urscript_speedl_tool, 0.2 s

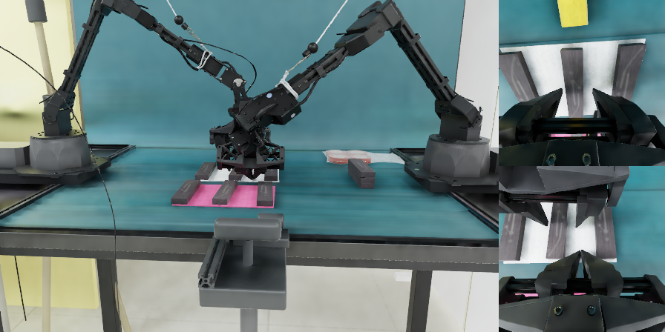R 8 250 943, 5 69 72, 100 0 -6, 0. L -23 245 1010, 2 100 0, 99 -2 -12, 51. Camera 265, 0 23 97, 100 0 0

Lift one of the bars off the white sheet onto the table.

speedl(in_tool([-0.002, -0.001, -0.002, 0.00, 0.00, 0.00]), a=5) # right
rq_move(255) # right
speedl(in_tool([0.000, 0.000, 0.000, 0.00, 0.00, 0.00]), a=5) # left
rq_move(61) # left
